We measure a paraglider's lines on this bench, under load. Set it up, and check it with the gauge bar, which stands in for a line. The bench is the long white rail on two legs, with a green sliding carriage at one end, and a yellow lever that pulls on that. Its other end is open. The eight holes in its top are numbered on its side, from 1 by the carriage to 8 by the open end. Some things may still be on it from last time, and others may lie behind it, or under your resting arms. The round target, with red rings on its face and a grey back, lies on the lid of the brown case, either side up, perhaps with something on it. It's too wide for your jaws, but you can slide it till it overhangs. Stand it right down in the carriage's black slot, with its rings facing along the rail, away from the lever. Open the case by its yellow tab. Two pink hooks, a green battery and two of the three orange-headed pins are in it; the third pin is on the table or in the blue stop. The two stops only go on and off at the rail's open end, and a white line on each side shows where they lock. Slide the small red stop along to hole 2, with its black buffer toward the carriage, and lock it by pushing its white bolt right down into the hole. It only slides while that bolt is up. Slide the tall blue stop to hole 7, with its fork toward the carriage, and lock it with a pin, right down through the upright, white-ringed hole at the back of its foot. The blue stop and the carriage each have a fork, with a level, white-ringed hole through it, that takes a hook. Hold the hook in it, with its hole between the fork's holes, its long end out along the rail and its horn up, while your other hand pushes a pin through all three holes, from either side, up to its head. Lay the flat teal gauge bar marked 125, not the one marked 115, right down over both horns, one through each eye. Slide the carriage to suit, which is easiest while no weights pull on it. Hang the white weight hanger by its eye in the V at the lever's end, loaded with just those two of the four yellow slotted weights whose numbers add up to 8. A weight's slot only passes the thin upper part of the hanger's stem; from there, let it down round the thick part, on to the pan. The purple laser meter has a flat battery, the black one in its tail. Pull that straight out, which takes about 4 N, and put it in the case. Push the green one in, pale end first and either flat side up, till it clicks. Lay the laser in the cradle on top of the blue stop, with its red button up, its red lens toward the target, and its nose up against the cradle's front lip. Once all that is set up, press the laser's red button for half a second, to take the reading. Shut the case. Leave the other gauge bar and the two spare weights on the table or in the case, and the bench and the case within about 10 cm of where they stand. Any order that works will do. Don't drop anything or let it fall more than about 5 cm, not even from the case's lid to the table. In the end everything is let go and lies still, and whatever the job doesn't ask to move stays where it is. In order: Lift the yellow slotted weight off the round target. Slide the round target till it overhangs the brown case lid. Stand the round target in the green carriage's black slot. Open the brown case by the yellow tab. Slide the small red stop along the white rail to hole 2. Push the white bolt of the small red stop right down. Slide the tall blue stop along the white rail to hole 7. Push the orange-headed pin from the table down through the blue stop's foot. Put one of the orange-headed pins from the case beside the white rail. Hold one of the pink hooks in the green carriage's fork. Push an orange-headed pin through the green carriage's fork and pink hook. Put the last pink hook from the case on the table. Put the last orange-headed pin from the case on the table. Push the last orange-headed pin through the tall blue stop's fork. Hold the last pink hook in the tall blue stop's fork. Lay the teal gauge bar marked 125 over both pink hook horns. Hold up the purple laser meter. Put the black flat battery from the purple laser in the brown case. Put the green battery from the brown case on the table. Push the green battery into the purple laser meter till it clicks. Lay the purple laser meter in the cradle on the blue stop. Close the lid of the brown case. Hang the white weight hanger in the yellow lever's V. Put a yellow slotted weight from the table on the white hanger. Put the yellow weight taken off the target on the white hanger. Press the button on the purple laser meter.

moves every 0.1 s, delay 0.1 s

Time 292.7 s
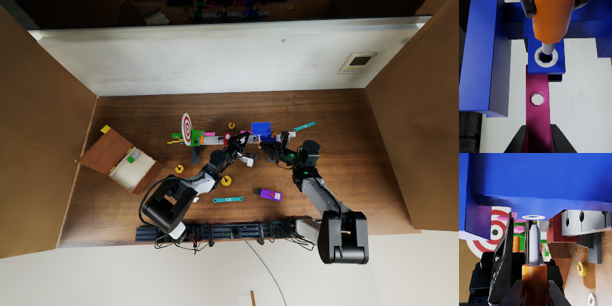C570 R527679324414513549515599500013 L516678337565499576500600502013

L506507501
L507507502
L508507502
L508507502
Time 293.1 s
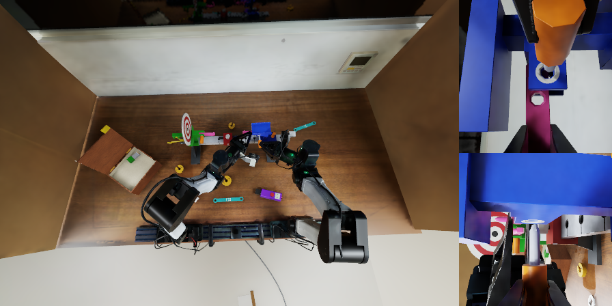C570 R527678325414513550515599500013 L518677337565498576501600502013

L506508501497500502490
L506508501497500502490
L508507500
L508508499
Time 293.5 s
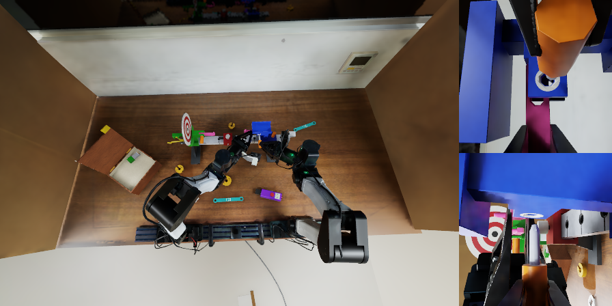C570 R527678325414513550515599500013 L519677338563499578500600502013

L500500500500500500490
hold
L500501499
hold
L500504499499499501490
L500507498
L500509498498498501490
L504509498
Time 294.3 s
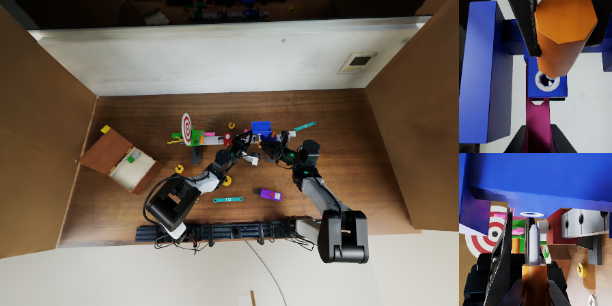C570 R527678325414513550515599500013 L519677338563499578500600502013

L507509498
L509509498
L509509499
L509509499
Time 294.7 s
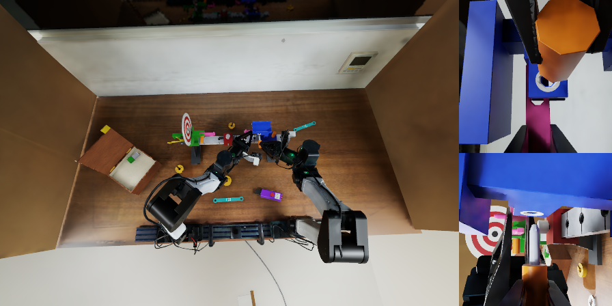C570 R527678325414513550515599500013 L519677337560498580500600502013

L508509499
L508509499
L508509499
L508507499
L508506499
L508506499
L508506499
L508506499
L508506499
L508506499
L508506499
L508506499
L508506499498502502490
L508509499498502502490
L507512499498503502490
L507515500497503503490
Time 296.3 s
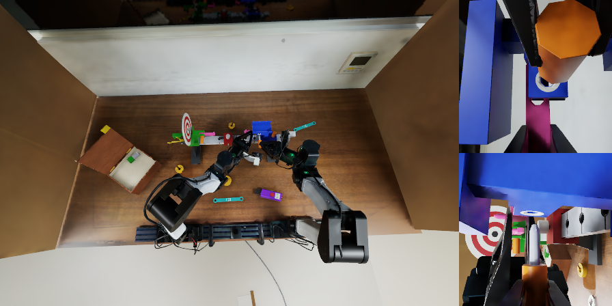C570 R527678325414513550515599500013 L519677337560498580500600502013

L510515499497503503490
L513514499497504503490
L516515499497504503490
L517515498497504503490
L500500500500500500490
L500500500
